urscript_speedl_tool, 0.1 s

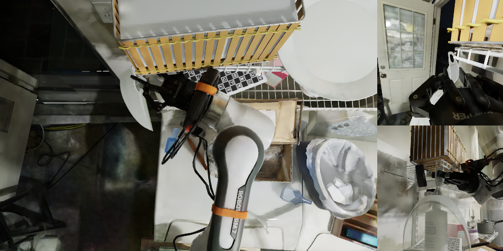R -118 570 220, -90 -7 43, 44 -9 90, 31. Camera 1202, 0 99 16, 100 0 0

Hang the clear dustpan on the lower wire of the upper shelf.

speedl(in_tool([0.001, 0.005, -0.010, 0.00, 0.00, 0.00]), a=5)
rq_move(255)
